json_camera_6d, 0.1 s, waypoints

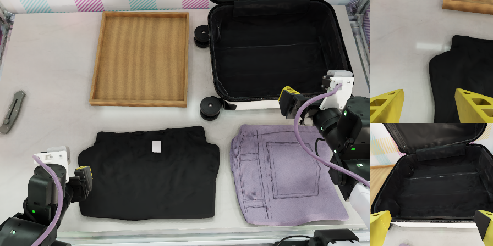R 282 -75 763, -18 -69 70, 98 -6 19, 93. L -281 120 810, -8 -36 93, 99 -12 3, 56. Camera 870, -1 -39 -92
{"right": {"position": [0.282, -0.075, 0.763], "rotation": [0.095, -0.721, -0.686, 0.979, -0.055, 0.194], "gripper": 0.093}, "left": {"position": [-0.281, 0.120, 0.810], "rotation": [-0.101, -0.926, -0.363, 0.992, -0.122, 0.035], "gripper": 0.056}}

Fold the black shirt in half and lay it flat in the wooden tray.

{"right": {"position": [0.282, -0.075, 0.763], "rotation": [0.095, -0.721, -0.686, 0.979, -0.055, 0.194], "gripper": 0.093}, "left": {"position": [-0.285, 0.122, 0.806], "rotation": [-0.108, -0.927, -0.360, 0.989, -0.137, 0.057], "gripper": 0.056}}
